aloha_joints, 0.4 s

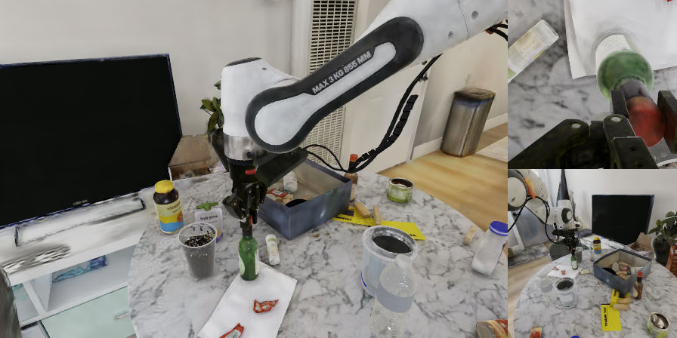R joints 6 42 19 -84 -15 125 18, 675 248 180, -1 1 -100, -16 99 1, 25. Camera 267 612 584, 65 -61 -44, -69 -72 -2
[0.097, 0.738, 0.324, -1.462, -0.261, 2.182, 0.321, 0.28]

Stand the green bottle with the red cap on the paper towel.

[0.111, 0.750, 0.315, -1.488, -0.281, 2.220, 0.336, 0.00]
